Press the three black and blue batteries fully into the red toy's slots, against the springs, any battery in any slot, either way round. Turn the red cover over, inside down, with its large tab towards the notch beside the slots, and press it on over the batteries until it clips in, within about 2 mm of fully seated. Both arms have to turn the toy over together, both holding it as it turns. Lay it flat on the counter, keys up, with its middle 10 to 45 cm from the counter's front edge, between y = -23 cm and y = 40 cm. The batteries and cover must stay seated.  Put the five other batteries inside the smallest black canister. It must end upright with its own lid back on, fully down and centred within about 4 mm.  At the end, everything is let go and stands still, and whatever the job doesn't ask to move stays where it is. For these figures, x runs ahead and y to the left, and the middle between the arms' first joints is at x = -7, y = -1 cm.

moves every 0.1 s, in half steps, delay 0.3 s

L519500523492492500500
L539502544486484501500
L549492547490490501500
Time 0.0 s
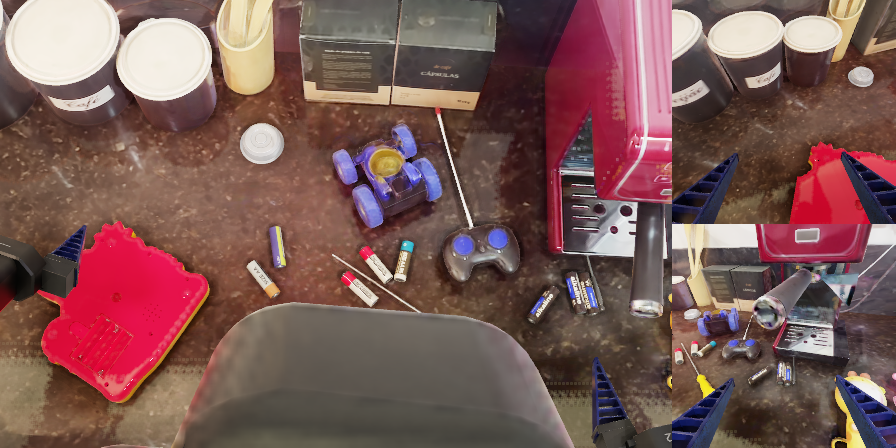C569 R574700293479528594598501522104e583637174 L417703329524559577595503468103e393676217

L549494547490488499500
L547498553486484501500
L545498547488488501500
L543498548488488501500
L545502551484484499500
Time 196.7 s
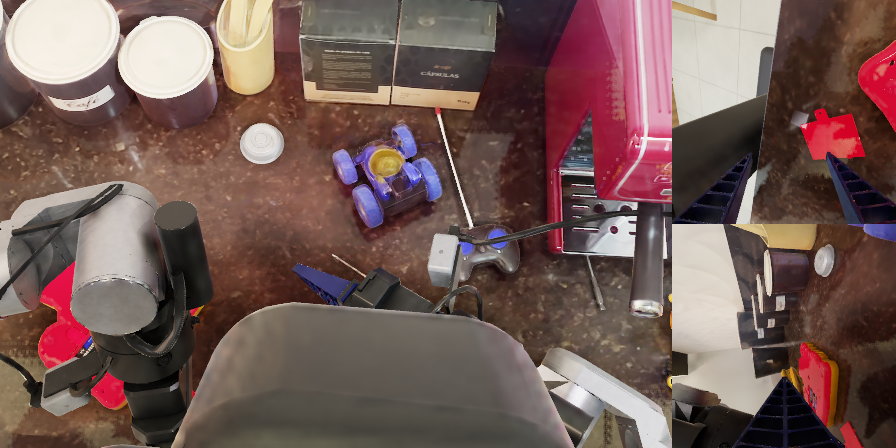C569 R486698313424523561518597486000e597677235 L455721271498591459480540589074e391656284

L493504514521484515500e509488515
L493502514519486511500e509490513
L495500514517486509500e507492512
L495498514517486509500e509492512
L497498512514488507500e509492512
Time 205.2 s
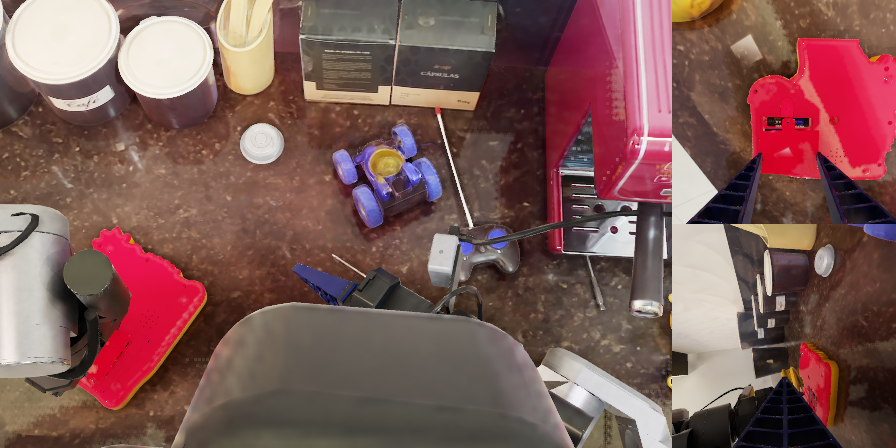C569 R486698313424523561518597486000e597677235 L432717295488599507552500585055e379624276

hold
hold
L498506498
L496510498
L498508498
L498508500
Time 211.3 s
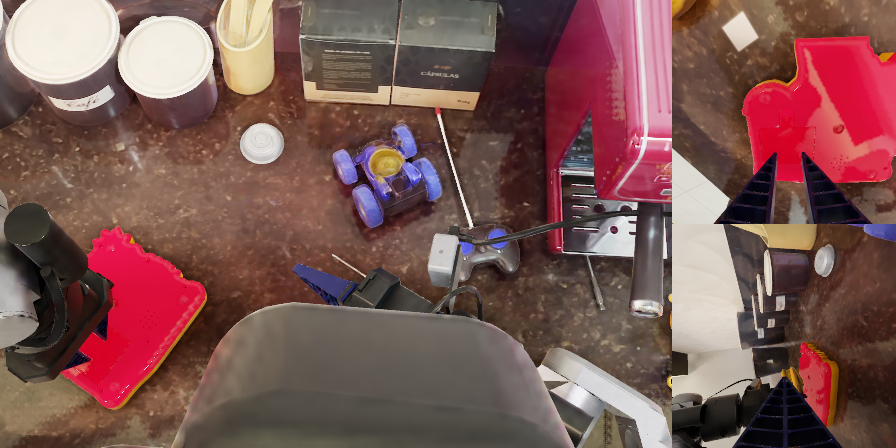C569 R486698313424523561518597486000e597677235 L430720296500600501555499583026e376620270

L500510496
L500510498
L498508498
L498508498
L498506496
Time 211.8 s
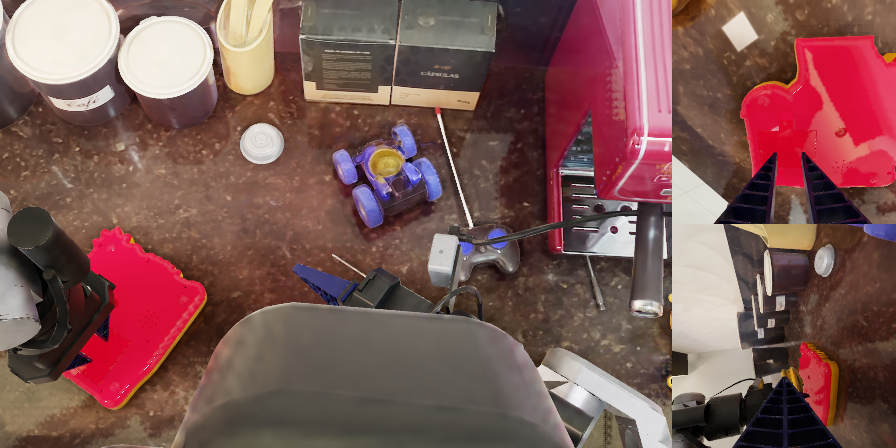C569 R486698313424523561518597486000e597677235 L430722296500600501555499583026e376621270

L500504496
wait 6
L500502498
L500504498
L500504498
L500506498
L500506498
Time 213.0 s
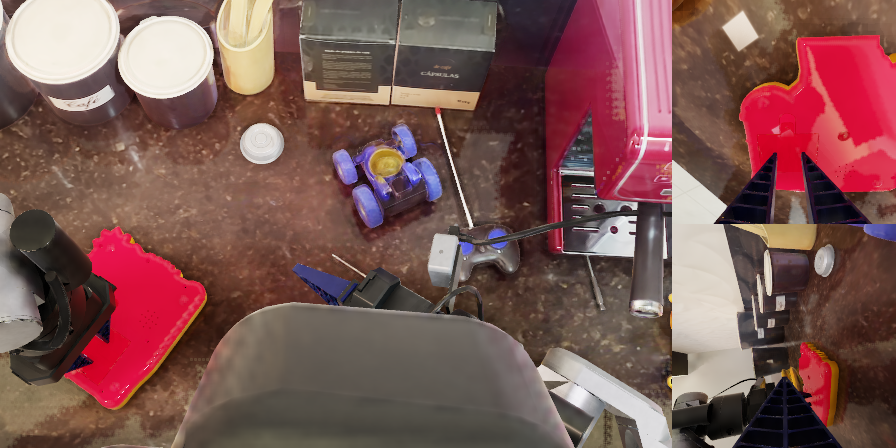C569 R486698313424523561518597486000e597677235 L430723296500600500555500583026e376621270

L500500500
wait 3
R500502500500500500540 L498490504500498500540
R498502500500500500540 L496478506500498500540
R496502500500500500540 L493470512502498500540
R496502498500500500540 L495472514502498500528
R498502498500500500528 L491484521502496500515
R498502500500500500512 L486494527502494500505
L484498531502492500500
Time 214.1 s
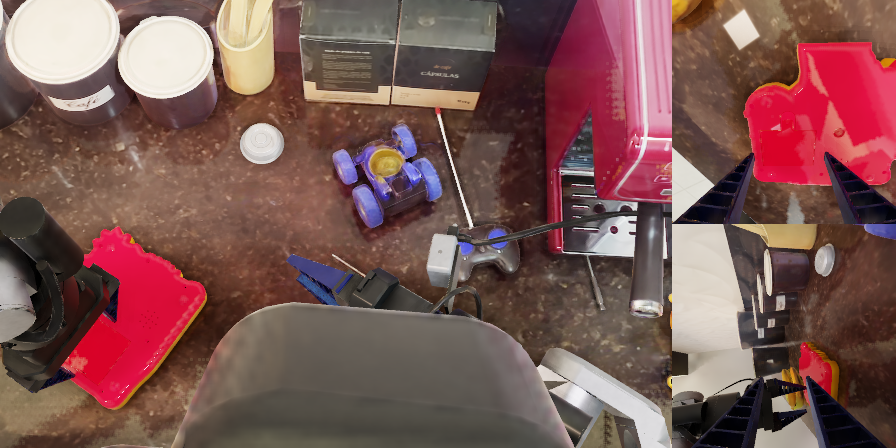C569 R485698313424523561518597486060e597677235 L429719297500600500553500584081e376620269

R498502500 L484500531500490500500
R496502500 L484500531500490500500
L486498531502492500500
L486498529502494500500
L489498525502494500500
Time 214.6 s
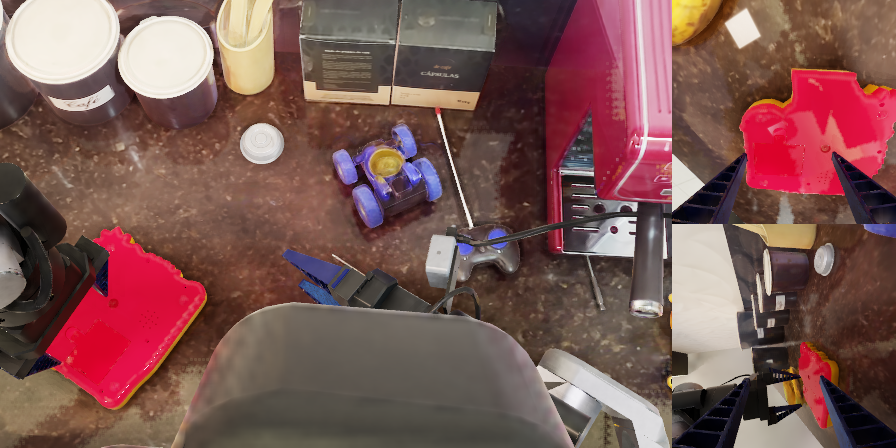C569 R485699313424523561518597486071e596678235 L425719303500600499547500588085e376619269

R498500500 L491498525502494500500
L491498523500494500500
R498500498 L489498523500494500500
L491498521
L493498518502496500500
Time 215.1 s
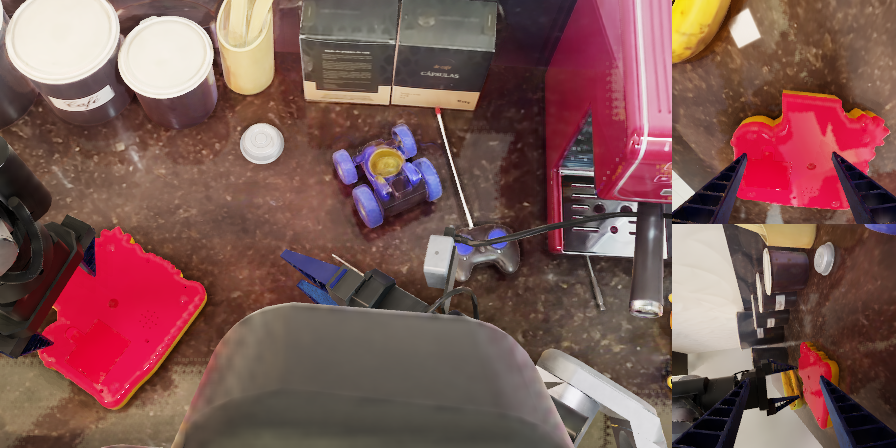C569 R485699313424523561518597486071e596678235 L422719308500600499542500591085e376619270

L493498516
L493498516502496500500
R498500500 L495498516502496500500
L497498514500496500500
L497496512
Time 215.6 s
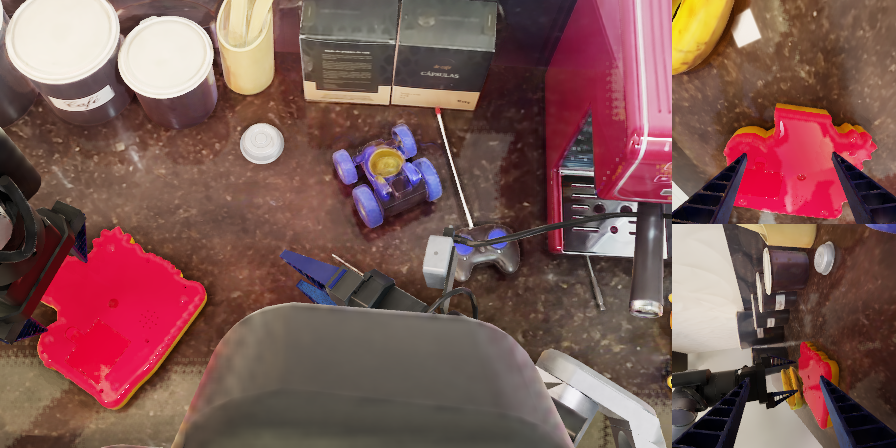C569 R485699313424523561518597486071e596678235 L419720312500600500539500592085e376620271

R500502500 L497496512502498500500
L497498512502496500500
L495498514
L495498514
L495496512500498500500
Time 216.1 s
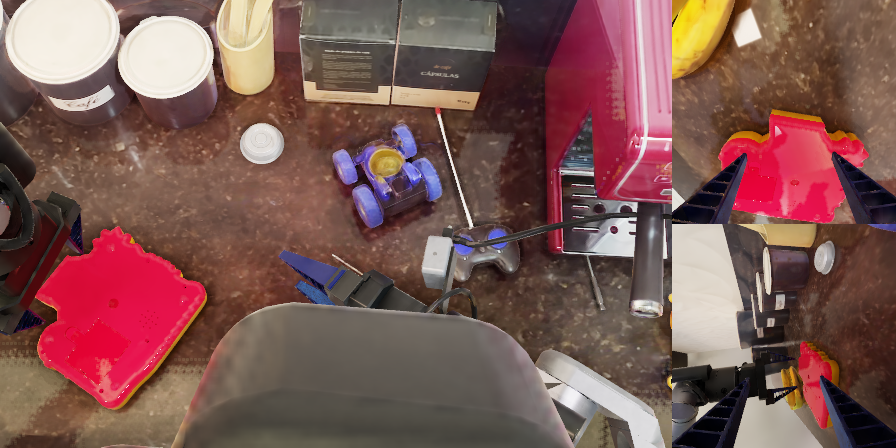C569 R484699313424523561518597486071e596678235 L418720314500600500536500593085e377621271

L497496512500496500500
L497498512
L498498508
R496500500 L500496506
R494502498 L500496504
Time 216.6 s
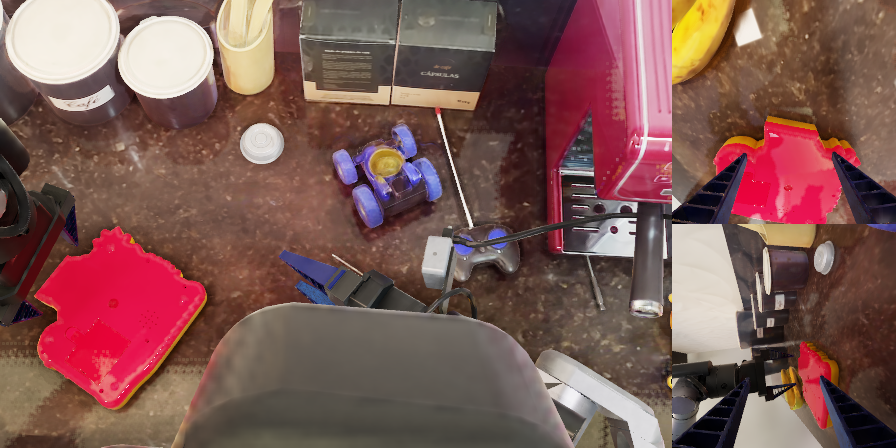C569 R484699313424523561518597486071e595678235 L417720316500600499534501594085e377621272

R496504498 L500496504
L500498504
L500498504
L500498504
hold
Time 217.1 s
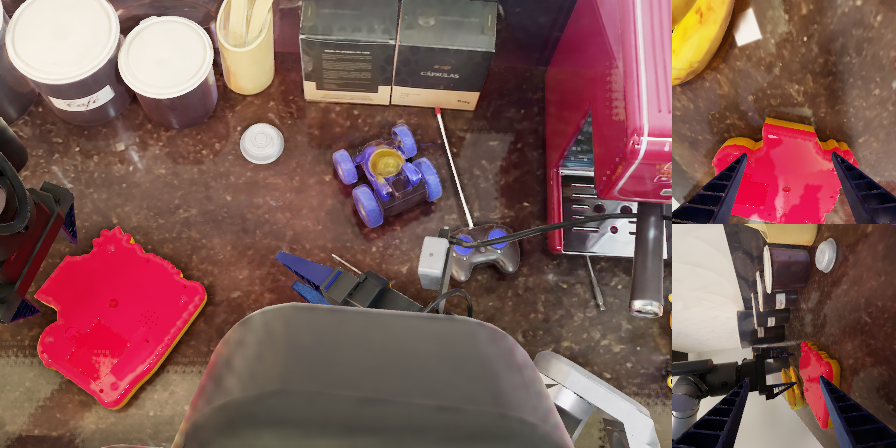C569 R483699313424522561517598486071e595679235 L417720316500600499534501594085e377621272

hold
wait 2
L500512500
L500522500
L500528496
L500520496
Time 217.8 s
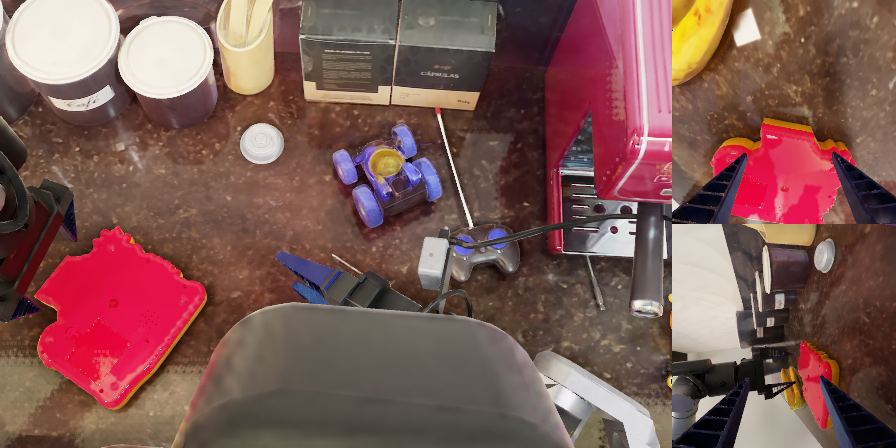C569 R484700313424523561518597486071e595679235 L417720317500600500534500594085e377622272

L498516496
L498514498
L498514496
L498514498
L498514498
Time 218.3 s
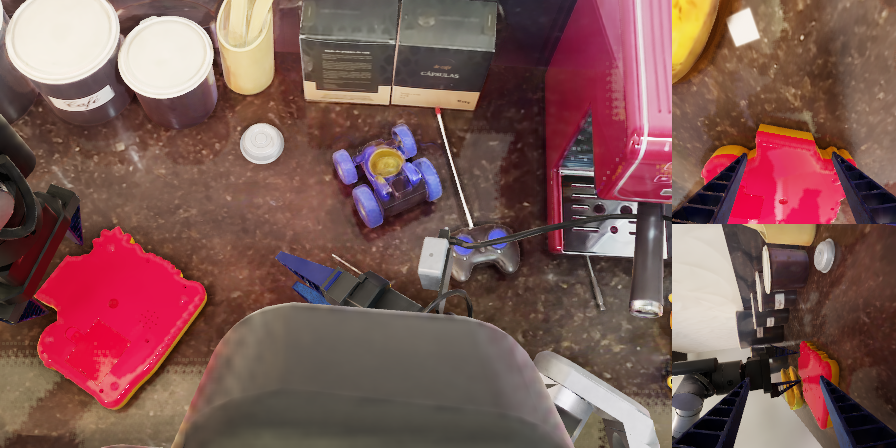C569 R484700313424523561518597486071e595679235 L417724317500600500534500594085e377624273

L500514498
L500512496
L498508496500500500460
L498504498500500500460
L498502498500500500460
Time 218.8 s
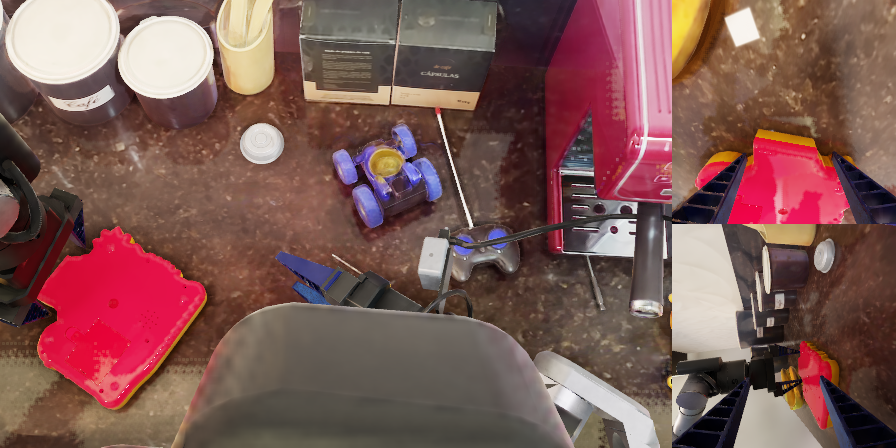C569 R484700313424523561518597486071e595679235 L417727317500600500534500594085e378625274

L498502498500500500460
L498502498500500500460
L498502498500500500460
hold
hold
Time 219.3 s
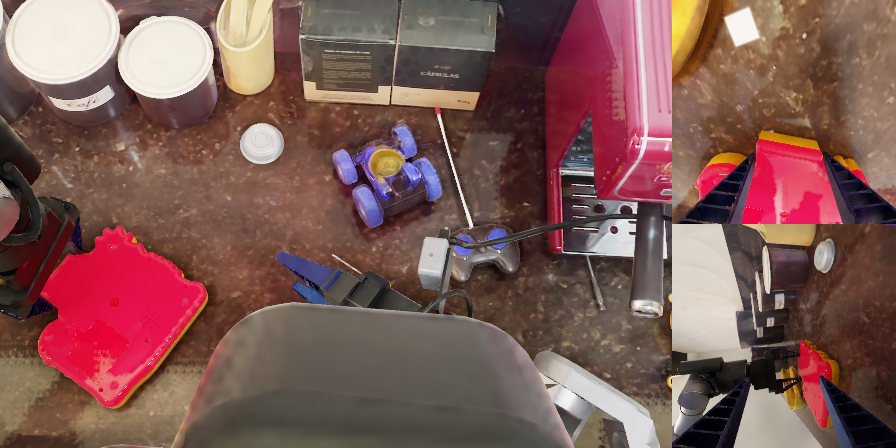C569 R484700313424523561518597486071e595679235 L417727317500600500534500594068e378625274

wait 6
L502500502502510500490
L502496508504518498490
L505494512504520498490
L505492514504518498490
L509490517506526496490
L513490521506534496490
L511492519506528498490
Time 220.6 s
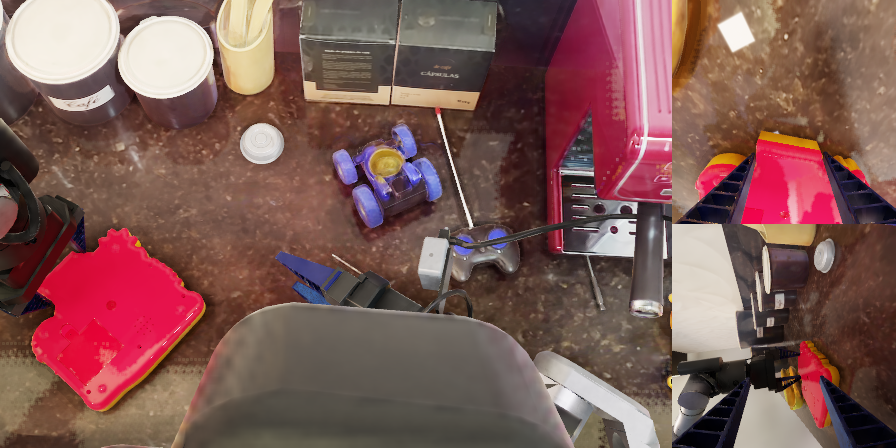C569 R484700313424523561518597486071e595679235 L417727318501600502547497588068e378625274

L511492515504520498490
L509494512504518498490
L509494513502518498490
L513492515504528496490
L515490517504536496490
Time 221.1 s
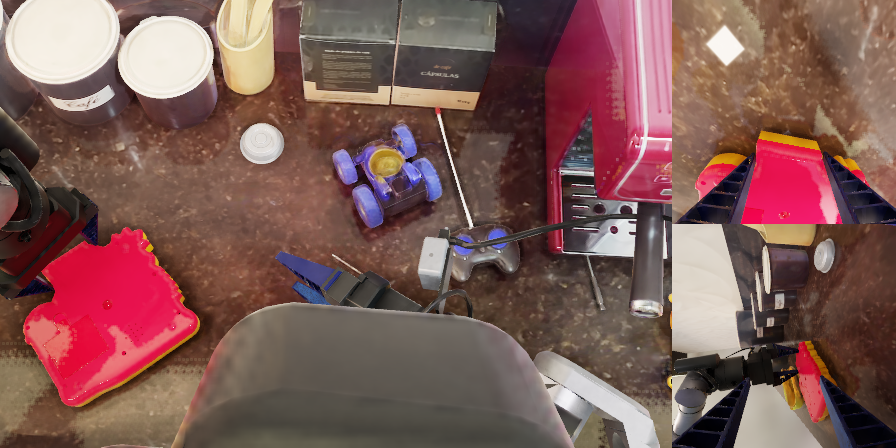C569 R484700313424523561518597486071e595679235 L420725322505600505567493574068e378625275

L517490517504536496490
L519490517504536494490
L519490513504536494490
L519490513504536496490
L519490511502538496490
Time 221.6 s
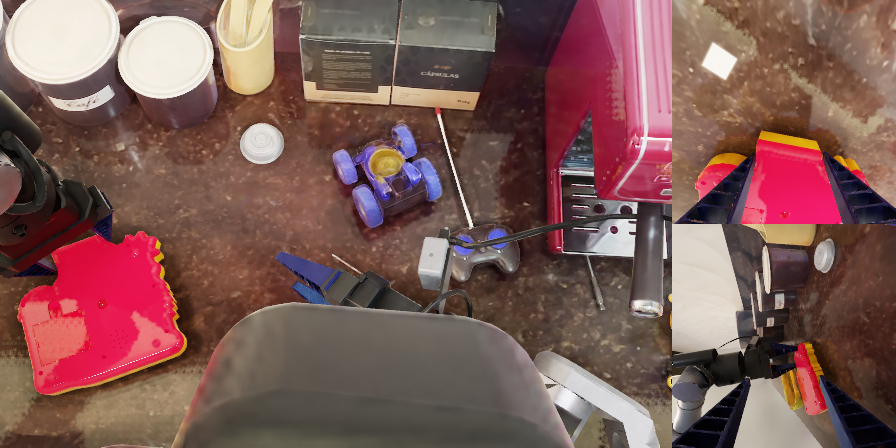C569 R484700313424523561518597486071e595679235 L423724325511599505586488549068e379626277

L519490509502538494490
L518490507502536494490
L520492505502536494490
L522492503502536494490
L520492501502536496490
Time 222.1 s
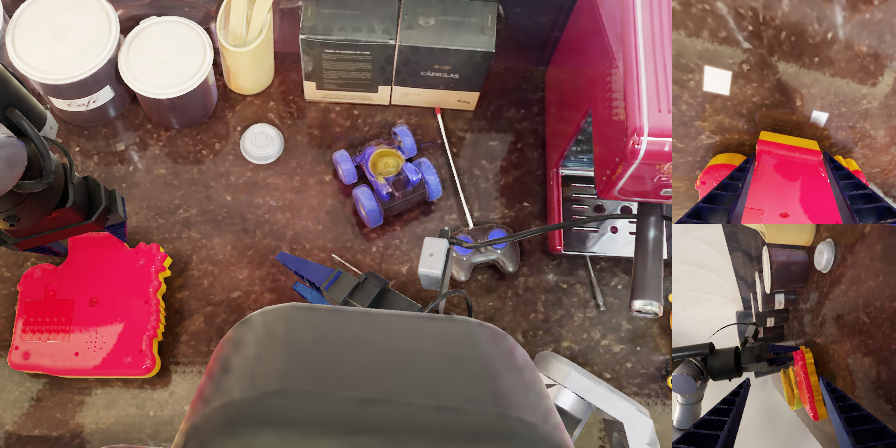C569 R484700313424523561518597486071e595679235 L428722326517599502597483516068e381628279

L518492499500530496490
L516492499500522498490
L512494499500518498490
L514494499500520498490
L512496499500518498490
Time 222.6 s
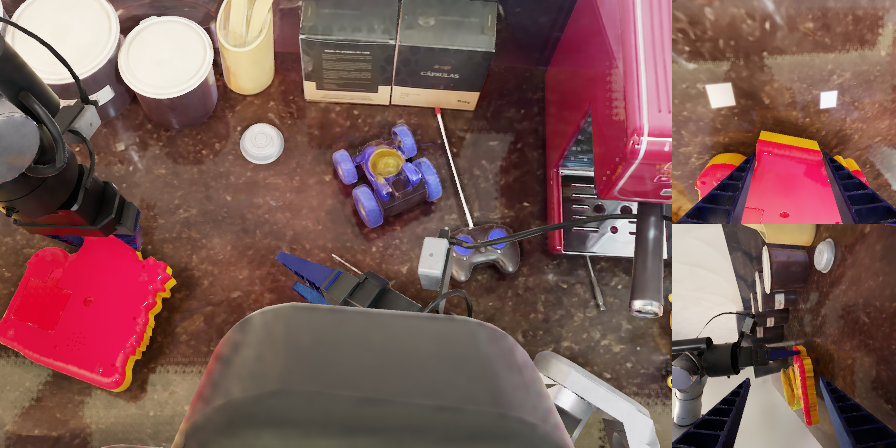C569 R484700313424523561518597486071e595679235 L432721326520598497597480487068e383629282

L512496499502516498490
L510496497500516498490
L512494497500516498490
L512494499500514500490
L506496500500508500490
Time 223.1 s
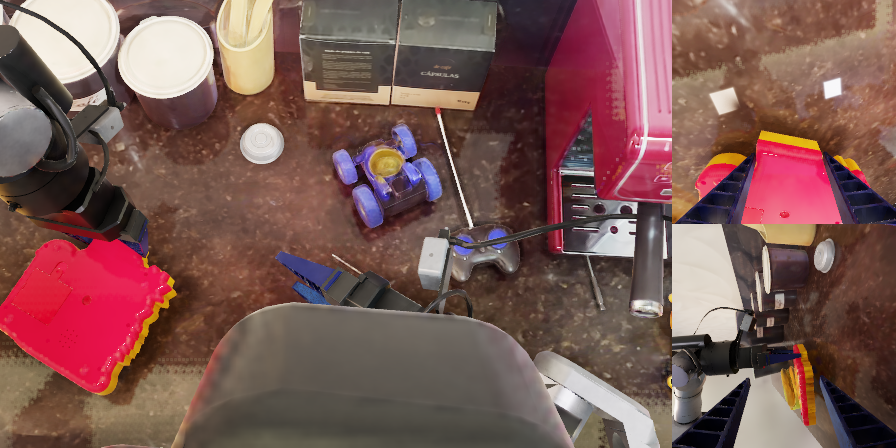C569 R484700313424523561518597486071e595679235 L435721325521598493593478471068e384630284

L504498502
hold
hold
hold
R500498502e500500500
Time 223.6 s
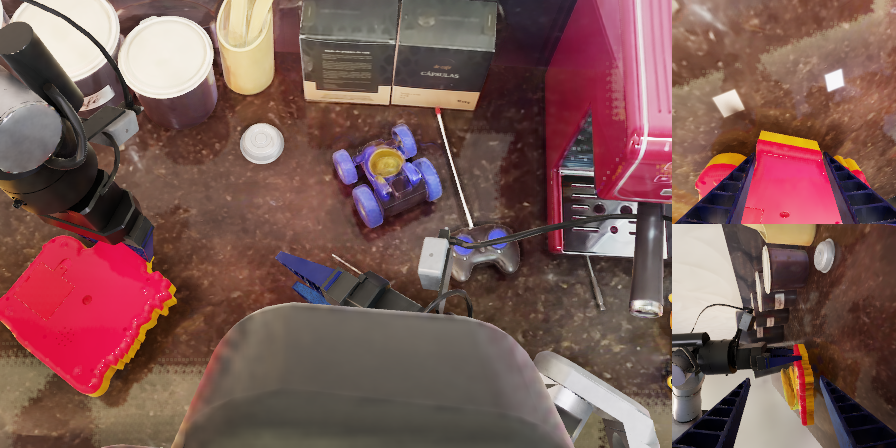C569 R484700313424523561518597486071e595679235 L436720324520598492591478465068e385631285

R498496506500502502500e498502504
R495494512502502504500e496504508
R489490515504500506500e493506514
R485488519504500508500e491506519
R481486519507500510500e489506525
R475484518507498510500e488508527
R469484512507494510500e486508529
